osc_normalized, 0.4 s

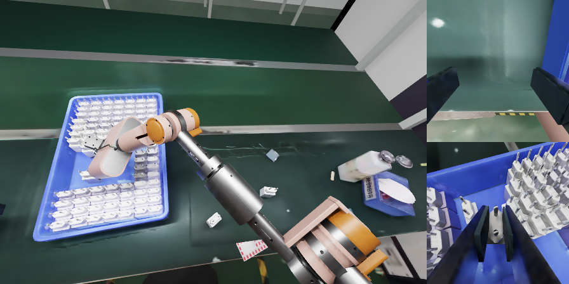R 580 172 103, 21 67 -72, 95 -30 0, 13. L 458 405 97, 3 -3 -100, 2 -100 3, 78. Camera 346 -63 572, 47 -17 -86, -13 -98 13

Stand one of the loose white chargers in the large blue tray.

[-0.001, 0.004, -0.106, 0.000, 0.000, 0.000, 1.00, 0.000, 0.000, 0.000, 0.000, 0.000, 0.000, -1.00]
